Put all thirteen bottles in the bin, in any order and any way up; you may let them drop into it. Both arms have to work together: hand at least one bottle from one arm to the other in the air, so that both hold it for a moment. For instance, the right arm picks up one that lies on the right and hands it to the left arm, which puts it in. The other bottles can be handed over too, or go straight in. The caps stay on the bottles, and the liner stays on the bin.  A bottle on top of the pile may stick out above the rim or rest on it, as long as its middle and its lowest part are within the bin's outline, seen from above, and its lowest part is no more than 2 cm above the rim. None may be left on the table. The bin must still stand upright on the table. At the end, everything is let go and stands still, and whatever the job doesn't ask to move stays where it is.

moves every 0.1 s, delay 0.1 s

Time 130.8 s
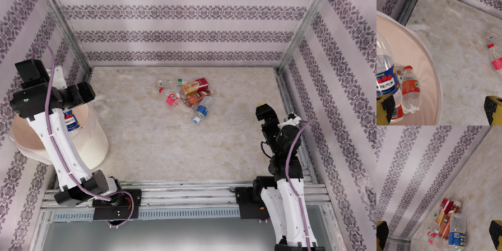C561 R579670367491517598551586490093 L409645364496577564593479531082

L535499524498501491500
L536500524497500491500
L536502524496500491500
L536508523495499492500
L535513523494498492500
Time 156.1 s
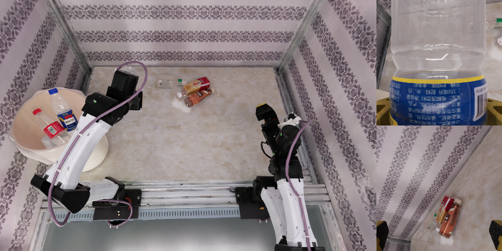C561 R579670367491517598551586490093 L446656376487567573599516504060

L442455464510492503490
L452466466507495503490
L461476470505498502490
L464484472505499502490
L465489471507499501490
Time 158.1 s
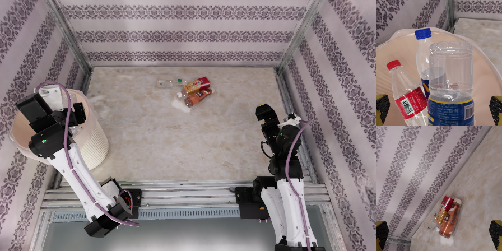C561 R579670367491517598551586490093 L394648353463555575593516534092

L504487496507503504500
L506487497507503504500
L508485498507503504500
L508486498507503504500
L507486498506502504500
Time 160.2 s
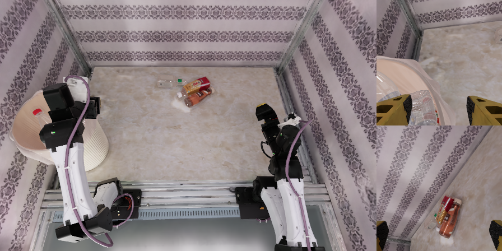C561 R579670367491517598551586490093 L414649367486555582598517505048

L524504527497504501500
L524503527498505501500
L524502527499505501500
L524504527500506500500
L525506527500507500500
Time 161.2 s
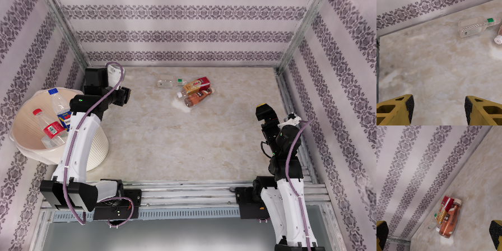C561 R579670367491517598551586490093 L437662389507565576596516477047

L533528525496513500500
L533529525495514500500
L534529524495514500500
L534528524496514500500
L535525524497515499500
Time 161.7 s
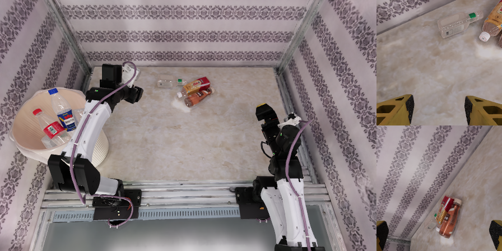C561 R579670367491517598551586490093 L447674399519570569591513461047

L535522524497515499500
L536519525498515499500
L537516526498515499500
L537516525499515499500
L537518525498515499500
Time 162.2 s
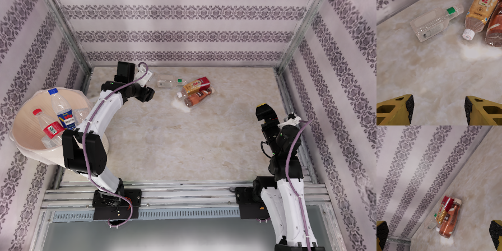C561 R579670367491517598551586490093 L459686408531574560584509446047

L537520524497515499500
L537521524497515499500
L537522522496516499500
L537523521496516499500
L537525520495516499500
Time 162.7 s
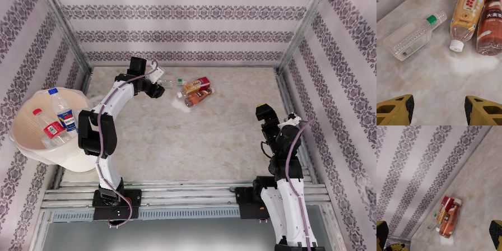C561 R579670367491517598551586490093 L470695419541575552573506432047

L535528515494515499500
L532528510493514500500
L525525502492511501500
L520522497491510501500
L517521494491508501500
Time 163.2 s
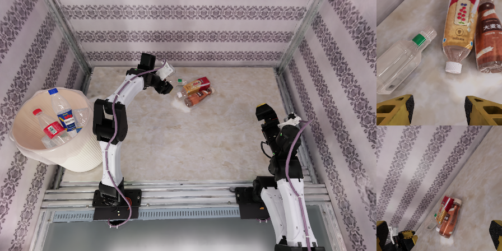C561 R579670367491517598551586490093 L480702430549574545563505422047

L516522494491508501500
L515525492490507502500
L514524491490506502500
L511521489491505502500
L510519489491504501500
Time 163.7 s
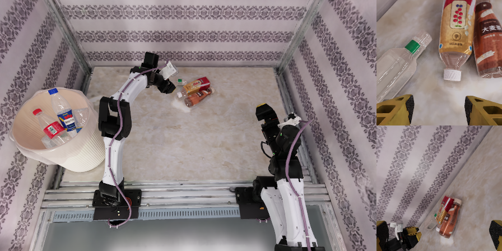C561 R579670367491517598551586490093 L484705432552575541558504418046

L510519490492504501500
L511520491491504501500
L511521491491504502500
L510519490492504502500
L509517488492503502500
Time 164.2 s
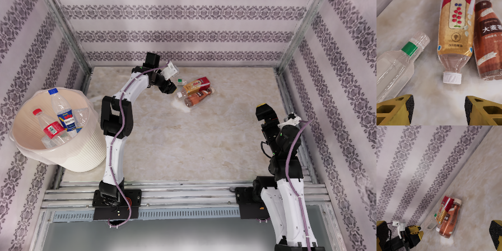C561 R579670367491517598551586490093 L485708434553575539556504417046

L508515487492503501500
L507515487492503501500
L507515487492502501500
L506515488492502502500
L505514489492502502500
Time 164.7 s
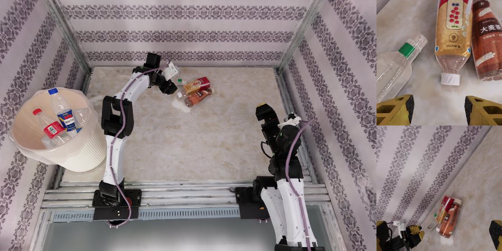C561 R579670367491517598551586490093 L486708433554575538555503416046

L503511491493501501500
L500506493496500501500
L499501497
L499499499
hold
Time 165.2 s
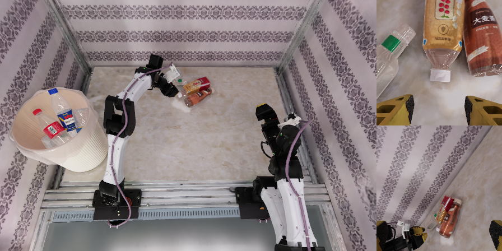C561 R579670367491517598551586490093 L487712431553578532554498416046

hold
hold
L502504502500501500506
L504508505500502500506
L509518508500504500500
L513527511500506500500
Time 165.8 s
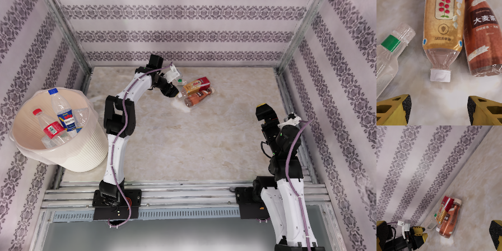C561 R579670367491517598551586490093 L488713431553578532553498415051

L516538510500506500500
L517542509500506500500
L516538510502504499500
L516530514505503498500
L513518516507502497500
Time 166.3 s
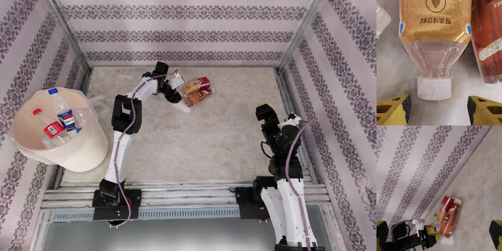C561 R579670367491517598551586490093 L492729432553581524549494413052

L511511515507501497500
L508506513506501498460
L506503511505500498460
L505502510504500498474
L504502509504500498479
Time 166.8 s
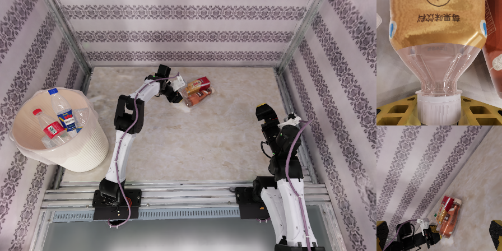C561 R579670367491517598551586490093 L494733433554580526548495412029

L504502509504500498479
L504502509504500498479
L503478507503500499490
L502453505
L497431499502494499490
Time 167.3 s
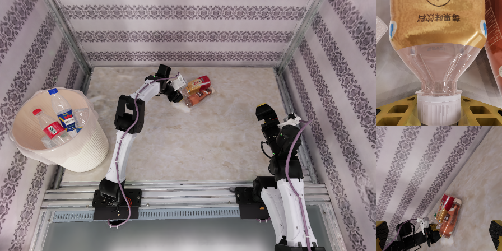C561 R579670367491517598551586490093 L495731436556578528548498412029

L492421490501488499490
L476428471499480499490
L464424462501475499490
L468438472503479499490
L467438481509478498490
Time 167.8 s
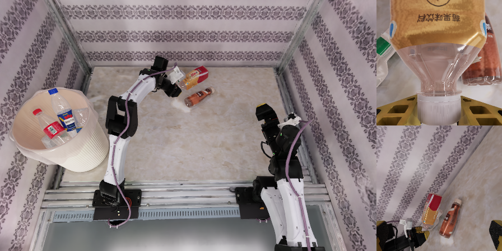C561 R579670367491517598551586490093 L491710428552578534560495420029

L461445481510475498490
L450450467507471498490
L446438467509469497490
L460444483511476497490
L457445484511475498490
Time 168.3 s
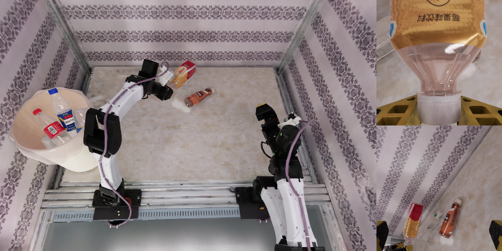C561 R579670367491517598551586490093 L479695414543576549578497437029

L452452478509473498490
L442454465507469499490
L438446460508467498490
L451457471506474499490
L450464468504474500490
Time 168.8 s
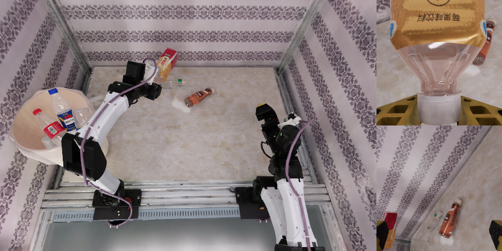C561 R579670367491517598551586490093 L466676403531568566592498460029

L446472464501472500490
L438468454500469500490
L433459448502466499490
L447469460502474500490
L448469461502473501490
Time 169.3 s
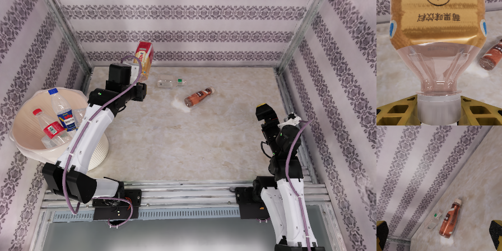C561 R579670367491517598551586490093 L452662390514565575599495486029

L445465459503472501490
L444463456503471500490
L444460454505472500490
L447464456505474500490
L448476456503475501490
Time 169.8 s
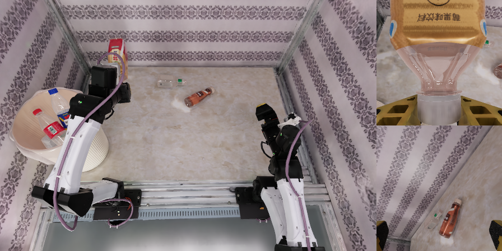C561 R579670367491517598551586490093 L439651379496563578599492511029

L448484455502475501490
L449487453503476501490
L449490452504476501490
L450493451504476501490
L452499452503477501490
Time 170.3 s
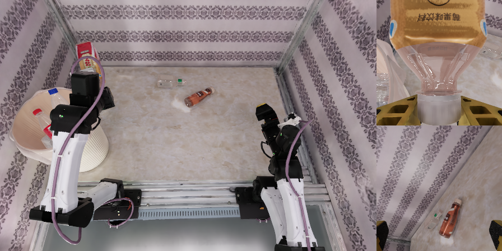C561 R579670367491517598551586490093 L426646368482562577595490531029

L453507453501478502490
L455511454500478502490
L458511455500480501490
L462510456501482500490
L466511457501484500490
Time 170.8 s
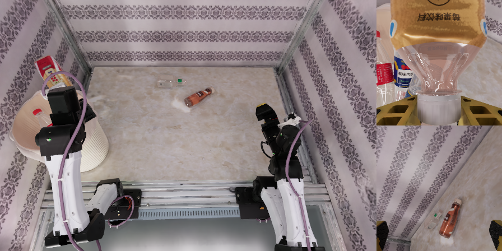C561 R579670367491517598551586490093 L407646351460558571580486558029

L473511461500487500490
L485508472500493501490
L490506478500496501540
L492507481500498501540
L490507480500496501540
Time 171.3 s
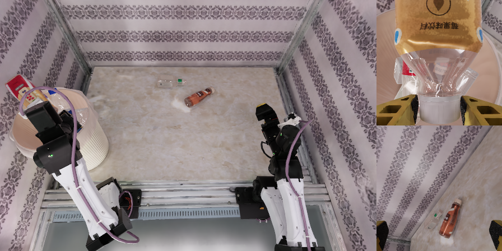C561 R579670367491517598551586490093 L396648339448558563568483571052

L493506482500497502527
L498504486501499502520
L499503488501499503508
L499503489
L499503489500499503500
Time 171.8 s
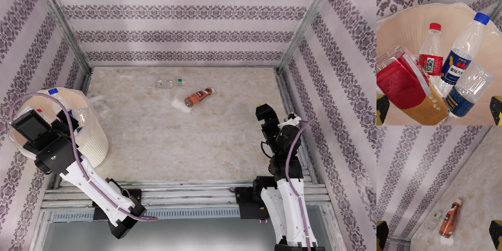C561 R579670367491517598551586490093 L392649334445558560563481576092

L498502488500498503500
L499502490500498503500
L500502491
L502503493
L503503494
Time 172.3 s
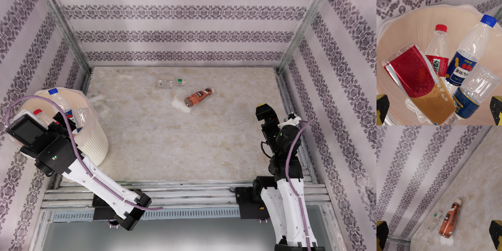C561 R579670367491517598551586490093 L390649332444558559561481577092

L503502494
L503502494
L503502494
L502501494
L500499496
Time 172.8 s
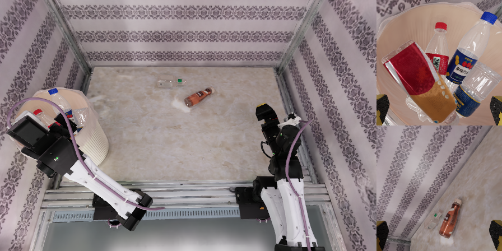C561 R579670367491517598551586490093 L391650331444558559561481577092

L499500498
hold
hold
hold
L499498499
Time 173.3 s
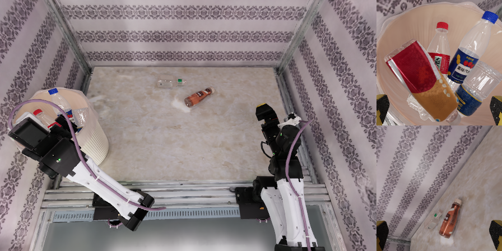C561 R579670367491517598551586490093 L391650331443557559561482577092

L508497506499503501500
L517495513498507501500
L527493521498511501500
L529490520498508502500
L527488518497505502500
L523490516496502501500
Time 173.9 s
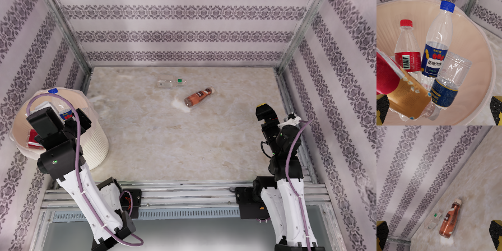C561 R579670367491517598551586490093 L403649341457557570579486560092

L519494514494499501500
L519497514493499501500
L521496514493501502500
L521495514493502502500
L522495515494504503500
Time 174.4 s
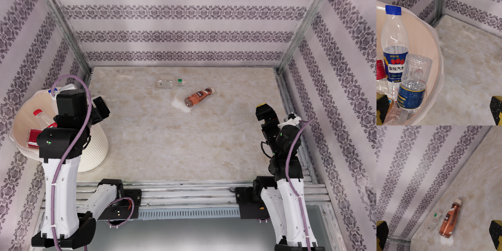C561 R579670367491517598551586490093 L417645353468560574588489546092

L524498516494505503500
L525500517493507503500
L526501518493508504500
L526506519494509504500
L528514519493510504500
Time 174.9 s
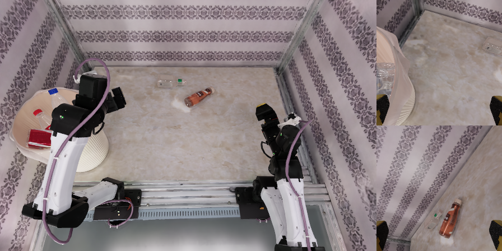C561 R579670367491517598551586490093 L430645363478564574594494533092

L528515519495511503500
L530519523496513503500
L533525525495515503500
L535527526495516502500
L537526527495517502500
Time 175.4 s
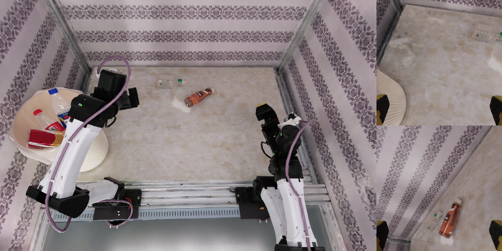C561 R579670367491517598551586490093 L440652371486568572598500519092

L538526527496517501500
L539526527496518501500
L539527526496518501500
L539527527496518501500
L539527526495518501500
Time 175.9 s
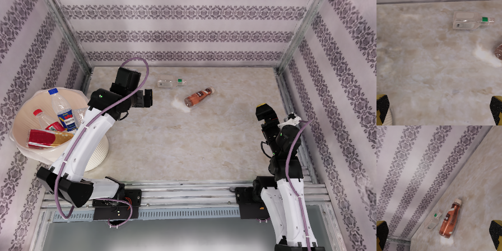C561 R579670367491517598551586490093 L452663381498572569600503500092

L540528526495518501500
L540528525495518501500
L540527524496519501500
L540527523496519500500
L540526524496519500500
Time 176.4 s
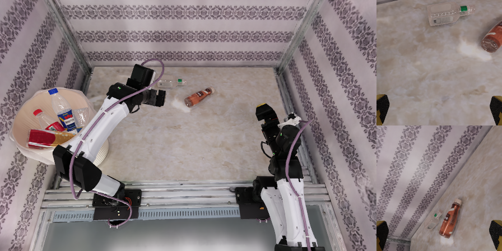C561 R579670367491517598551586490093 L463673390508576564598505482092

L541525524496519500500
L542522525496519500500
L542518525497519499500
L542516525498519499500
L542519523497519499500
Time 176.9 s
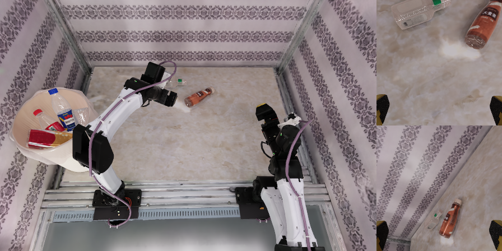C561 R579670367491517598551586490093 L476686401519581555592505460092

L542521523496519500500
L542523522495519500500
L541524521495519500500
L540526518494519500500
L538529515493519501500
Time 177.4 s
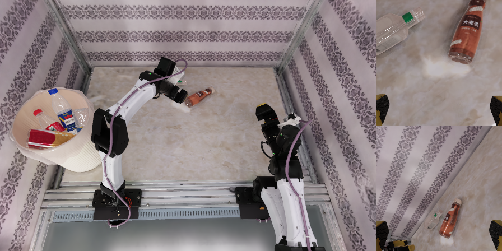C561 R579670367491517598551586490093 L489694413529583548582505442092

L535530511492518501500
L530531505491516502500
L523528498490513503500
L518525495490511503500
L515524493490510502500
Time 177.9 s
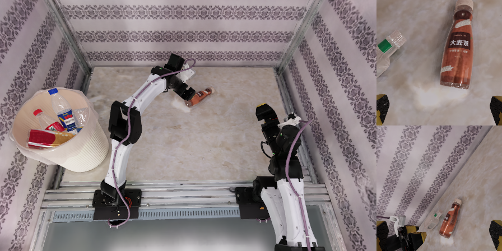C561 R579670367491517598551586490093 L500701422536584542571505429092

L510521490491508502500
L509523489490507502500
L508523489490507502500
L510522491491506502500
L507521489491505502500
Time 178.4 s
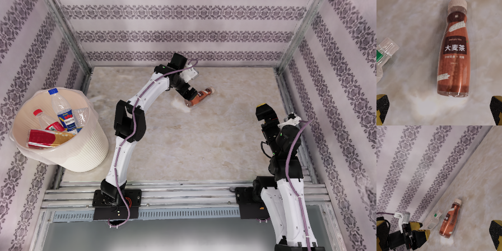C561 R579670367491517598551586490093 L503704424538584538566504425092

L507521489491505502500
L508521489491505502500
L509522491491505502500
L508523490491504502500
L507521488491504502500
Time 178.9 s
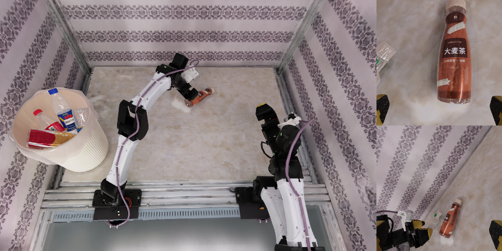C561 R579670367491517598551586490093 L505706426538585536563505423092

L505519486491503501500
L505516486491503501500
L505515487492503501500
L504515487492502501500
L504516487492502501500
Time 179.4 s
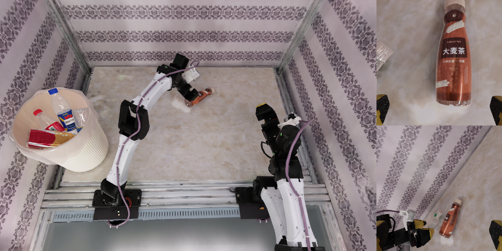C561 R579670367491517598551586490093 L505708426538585535563504422092

L503514488492502501500
L502511491494501501500
L500505495496501501500
L499501497
hold
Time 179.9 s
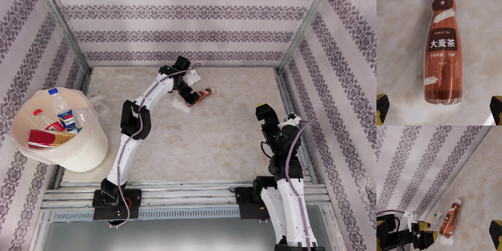C561 R579670367491517598551586490093 L507712422538588528561499421092

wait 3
L501505502
L504510502
L507520503
L511530504
L514543507
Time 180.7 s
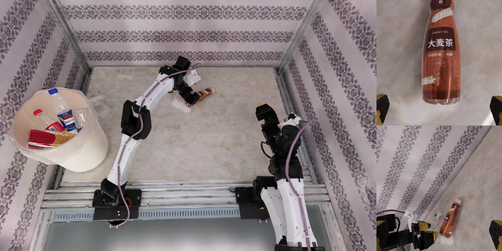C561 R579670367491517598551586490093 L507713422538588527560498420092

L514549510
L513546512503498499500
L511539514504497498500
L509527515505497498500
L508519515505497498500
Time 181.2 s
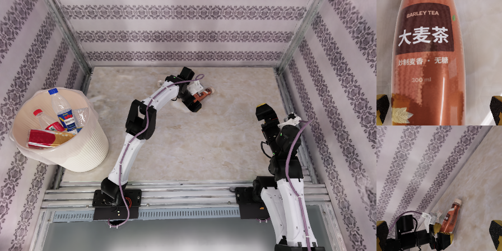C561 R579670367491517598551586490093 L511730422538590523559496419092

L505512512505497498460
L503508510504497499460
L502505508504498499460
L501505507503497499475
L501504507503497499477
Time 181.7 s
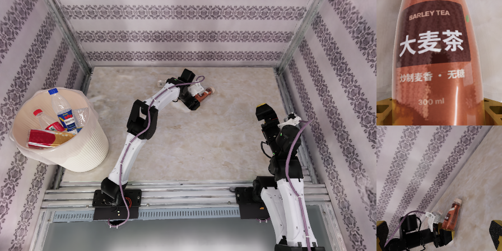C561 R579670367491517598551586490093 L512732423539589525559497419055

L501504507503497500477
L500504505502498500477
L499487503
L498470502
L489448496501495501490
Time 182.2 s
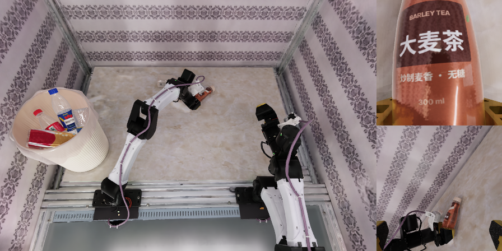C561 R579670367491517598551586490093 L513732425539588527560498420055

L481429491502490500490
L464426477502486500490
L468433480503489500490
L461430479505487498490
L457435481507486498490
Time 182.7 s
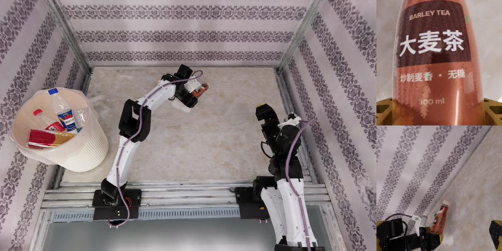C561 R579670367491517598551586490093 L507717418535588531568498426055

L443442472505483499490
L439435476508481498490
L457442490510485497490
L459442489510486496490
L455446483509485497490
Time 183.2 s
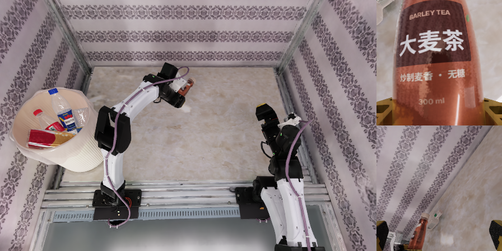C561 R579670367491517598551586490093 L489702407529588538579500439055

L444446472507483498490
L438438470508481498490
L454449478506486499490
L453456474504486500490
L449462468501485501490
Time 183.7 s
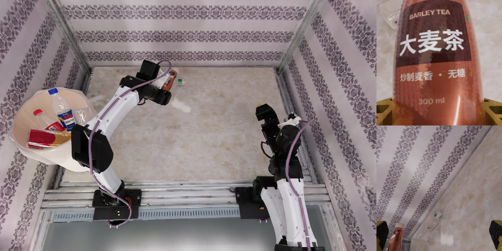C561 R579670367491517598551586490093 L474685399525583550588501453055

L438459460501483501490
L433450456503481500490
L451461465502486500490
L453465464501487501490
L450466463499486501490
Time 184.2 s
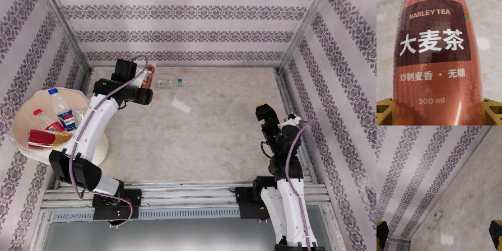C561 R579670367491517598551586490093 L455671388516580557596501471055

L441456458501483501490
L455456465504487500490
L457453461505488500490
L454456458503487500490
L451459458502487500490
